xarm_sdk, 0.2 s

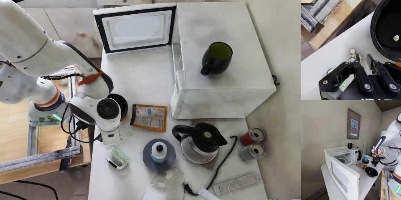R 231 -193 79, -17 13 -98, 71 70 -3, 24. Camera 357 -515 960, 11 45 -89, 97 -24 0
arm.set_servo_cartesian([231.2, -192.8, 78.6, -178.5, -12.2, 134.0])
arm.set_gripper_position(230)

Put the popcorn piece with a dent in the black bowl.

arm.set_servo_cartesian([220.3, -203.6, 70.6, -179.5, -12.1, 135.2])
arm.set_gripper_position(233)
